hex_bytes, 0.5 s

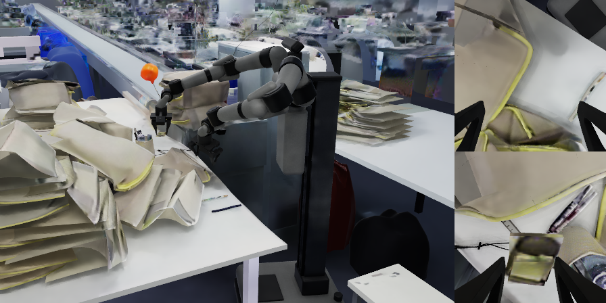R -321 672 2116, -4 100 5, -100 -3 -9, 46. L -89 660 1734, -1 94 35, 78 23 -58, 88. Camera 812, 0 34 94, 100 0 0

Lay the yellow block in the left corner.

92276278F86D8C499AF7C86571E7A58F38936BE063
